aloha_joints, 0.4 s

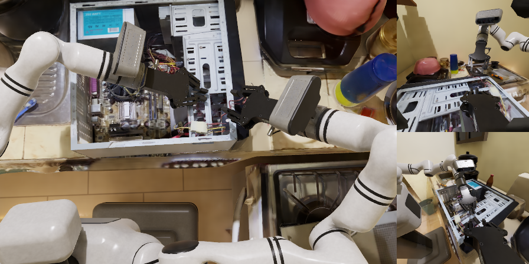R joints 8 45 -58 -65 -54 -106 122, 313 -331 227, 38 67 -64, 87 -50 0, 37. L joints -97 -108 94 31 73 71 -115, 345 -269 183, -17 -89 -43, -98 18 1, 13. Camera 128 -248 928, 17 -1 -98, -3 -100 1
[-1.686, -1.886, 1.636, 0.541, 1.280, 1.235, -2.007, 0.21, 0.141, 0.791, -1.015, -1.142, -0.946, -1.853, 2.128, 0.60]

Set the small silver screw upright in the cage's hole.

[-1.518, -1.732, 1.649, 0.888, 1.303, 1.260, -2.256, 0.38, 0.163, 0.793, -1.036, -1.121, -0.949, -1.861, 2.105, 0.58]
